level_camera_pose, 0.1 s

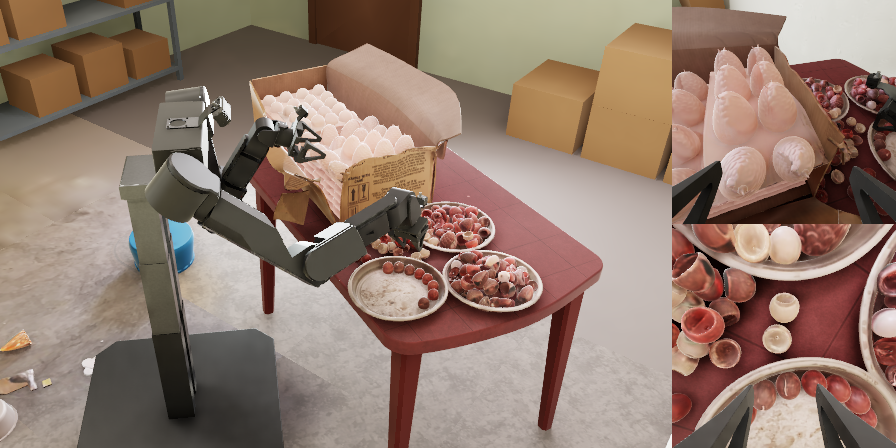R 212 1139 1560, 24 96 13, 81 -12 -57, 48. L -48 953 1791, 92 37 13, 14 1 -99, 99. Camera 1217, 0 56 83, 100 0 0
R553785640524596513581488443048 L488738698592537513514501401099

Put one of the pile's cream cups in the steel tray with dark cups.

R554785643521597510584487447048
